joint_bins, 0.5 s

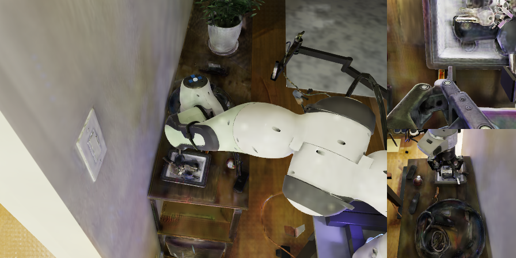R joints 7 51 -43 -99 42 136 37, 569 -351 85, 1 -5 -100, 100 -6 2, 53. Camera 489 334 1046, 7 -62 -78, -99 -12 0

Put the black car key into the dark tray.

126 134 130 142 130 115 129 153
